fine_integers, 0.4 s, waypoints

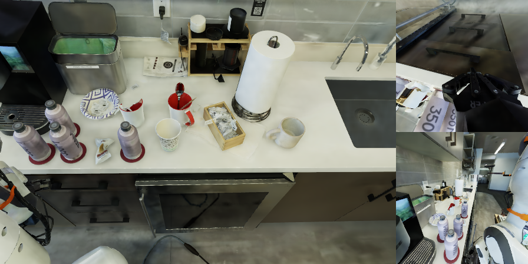R 389 297 135, 59 -22 -78, 0 96 -27, 0. Camera 13 -203 1047, 56 -3 -82, 2 -100 5
38926,29708,13517,-1108,24919,-3382,17

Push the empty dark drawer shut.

40285,29904,12500,-1547,25041,-3314,2
